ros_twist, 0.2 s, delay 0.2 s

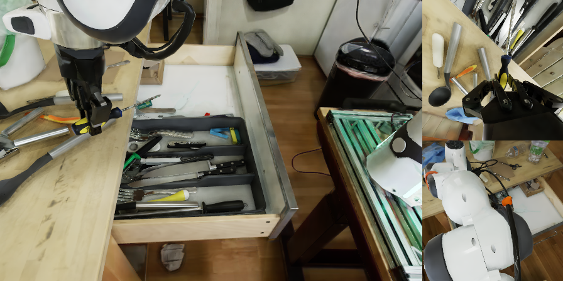R 719 23 300, 15 14 -98, -70 72 0, 29. Camera 501 367 666, -4 -65 -76, -100 -1 6

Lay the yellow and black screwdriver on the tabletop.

twist: {linear: {x: 0.047, y: 0.091, z: -0.009}, angular: {x: 0.01, y: -0.02, z: 0.11}}
gripper: {position: 0.000}
